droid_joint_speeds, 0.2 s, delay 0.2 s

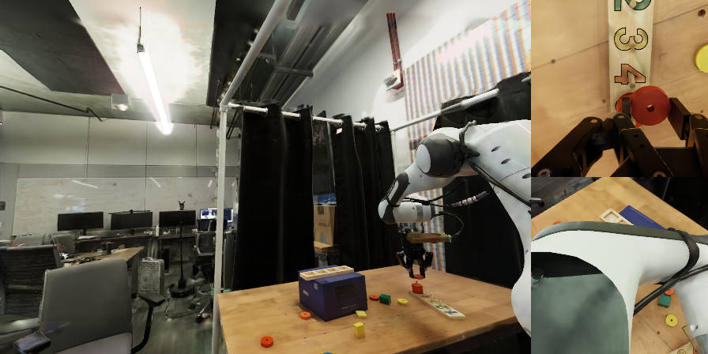R joints -27 24 -11 -100 4 125 -13, 524 -401 92, 0 -2 -100, 46 89 -2, 36. Camera -67 520 395, 90 -41 14, -41 -91 -4

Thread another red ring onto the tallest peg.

[0.00, 0.05, 0.00, 0.03, 0.01, 0.00, -0.03, 1.00]
